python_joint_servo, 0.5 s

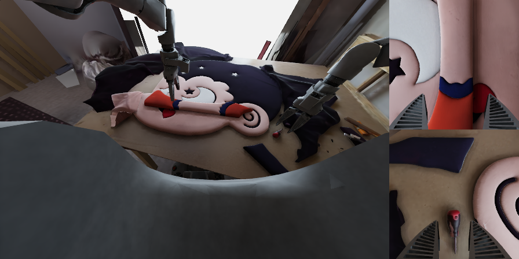R joints 40 -69 -159 -71 15 48 62, 144 -457 77, -14 20 -97, 82 58 0, 55. L joints -26 9 145 -56 -55 13 -65, 375 148 124, 0 1 -100, -98 19 0, 108. Base. Head 0 54. Camera -227 27 557, 60 0 -80, 0 -100 0
right.servo_j([0.690, -1.202, -2.769, -1.241, 0.260, 0.832, 1.088])
right.gripper.move(0.055)
left.servo_j([-0.459, 0.162, 2.530, -0.976, -0.964, 0.224, -1.137])
left.gripper.move(0.108)
base.move(0.000, 0.000, 0.000)
head.move(-0.001, 0.939)

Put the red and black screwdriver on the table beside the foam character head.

right.servo_j([0.594, -1.179, -2.749, -1.234, 0.189, 0.843, 0.978])
right.gripper.move(0.056)
